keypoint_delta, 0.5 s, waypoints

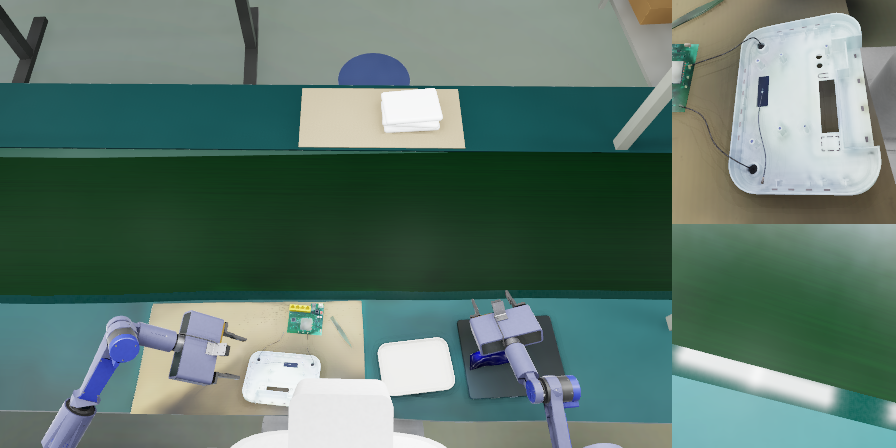R 392 1239 418, -8 47 88, 96 -21 19, 82. L -250 1184 258, 74 67 -7, -9 0 -100, 82. Camera 1351, -1 89 46, 100 1 0

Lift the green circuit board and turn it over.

R307508582404502377355548479 L500500500
